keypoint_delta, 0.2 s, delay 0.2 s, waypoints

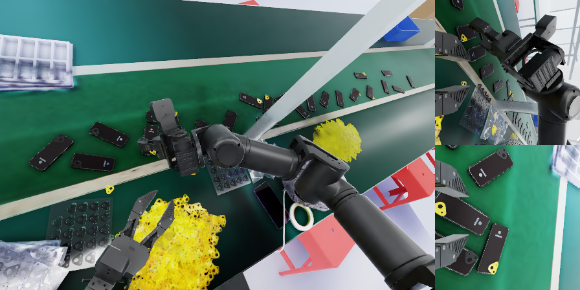R 17 648 313, -29 83 48, 85 0 53, 64. L 55 568 101, 43 27 86, 90 0 -44, 42. Camera 691, 31 85 42, 94 -34 0

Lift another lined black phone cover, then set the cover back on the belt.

R500499500499502499509502501 L501499503498498502498498502
